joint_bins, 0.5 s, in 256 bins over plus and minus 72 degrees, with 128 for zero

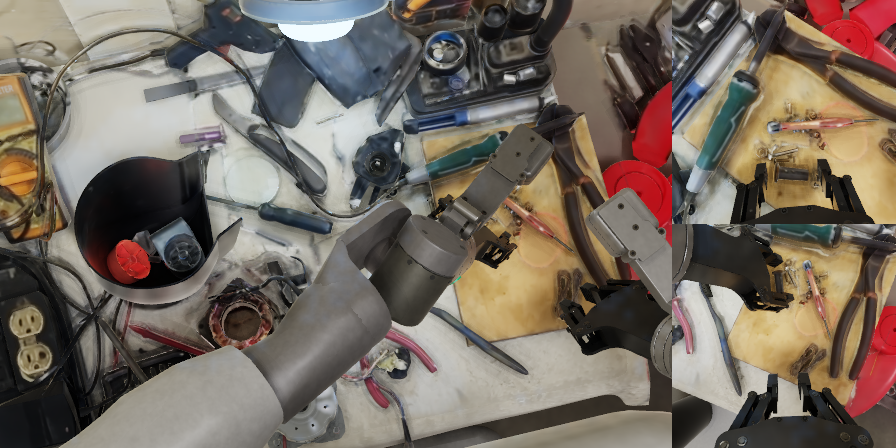R joints -36 54 -12 -124 45 38 -13, 278 -230 111, 49 23 -84, 42 -91 0, 19. L joints -33 -2 73 -63 -45 41 14, 395 -171 35, 35 -45 -82, -78 -63 1, 49. Camera 123 43 965, 31 -6 -95, -19 -98 0

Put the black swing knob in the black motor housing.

128 128 128 128 128 128 128 72 126 126 132 132 125 124 129 0
